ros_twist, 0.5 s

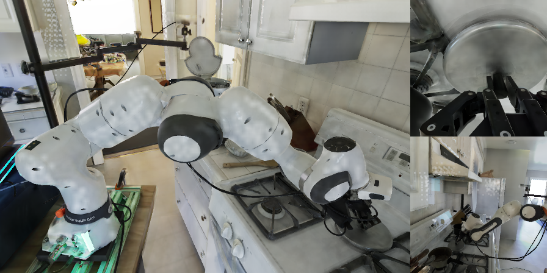R 853 -6 39, 51 2 -86, -14 99 -6, 22. Camera 327 -501 617, 2 88 -48, 100 -1 2

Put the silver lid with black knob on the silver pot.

twist: {linear: {x: 0.000, y: 0.001, z: 0.007}, angular: {x: 0.00, y: -0.01, z: 0.00}}
gripper: {position: 0.000}
